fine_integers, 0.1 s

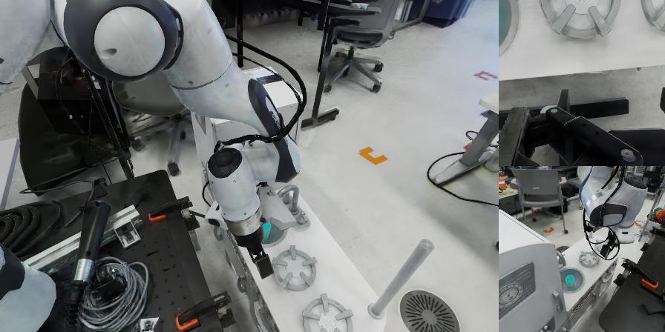R 484 -3 149, 16 -16 -97, 0 -99 16, 88. Camera 320 -346 865, 27 67 -70, 93 -37 0
48370,-349,14913,29683,253,2415,8784

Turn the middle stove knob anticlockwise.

47773,-151,15800,29831,862,2319,8773
